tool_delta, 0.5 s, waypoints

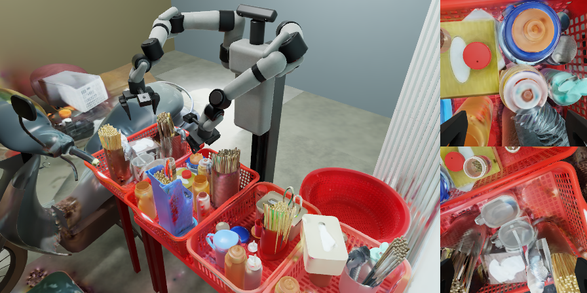R -289 590 1074, 4 100 -6, -90 1 -44, 89. L -74 736 1071, -17 93 31, 75 -9 66, 73. Camera 983, 0 56 83, 100 0 0

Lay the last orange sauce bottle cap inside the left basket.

R500500500500501499501 L552529590503491521501
